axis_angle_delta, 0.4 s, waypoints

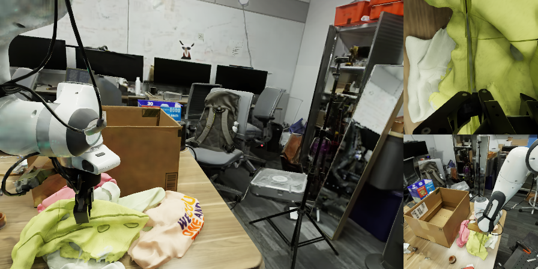R 460 58 67, 1 1 -100, 90 44 1, 21. Camera 15 -262 465, 95 11 -28, 14 -99 10

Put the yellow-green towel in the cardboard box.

position: -0.3 -0.5 0.8; rotation: -0.80 0.61 0.02 0.5; gripper: 0.0
